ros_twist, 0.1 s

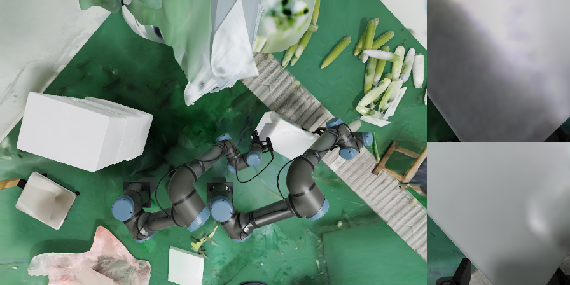R 341 -841 153, -6 56 -83, 95 28 11, 76. L 337 -494 156, 27 -27 -92, -93 -33 -17, 75. Camera 452 -213 1565, -10 0 -99, 1 -100 0

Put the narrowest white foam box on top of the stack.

right_twist: {linear: {x: 0.001, y: -0.001, z: 0.015}, angular: {x: 0.00, y: 0.00, z: 0.00}}
right_gripper: {position: 0.064}
left_twist: {linear: {x: 0.001, y: -0.001, z: 0.012}, angular: {x: 0.00, y: 0.00, z: 0.00}}
left_gripper: {position: 0.064}
